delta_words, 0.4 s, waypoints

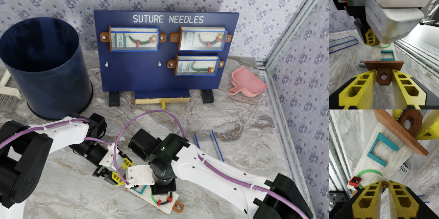R 69 766 206, 1 100 -1, -11 1 99, 11. L -29 783 227, 82 33 -46, -49 -1 -87, 28. Camera 841, 9 85 51, 99 -11 0

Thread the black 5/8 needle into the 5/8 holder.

R right 13 down 2 near 3 cw 28 close 11 L left 1 down 1 tipleft 1 close 14
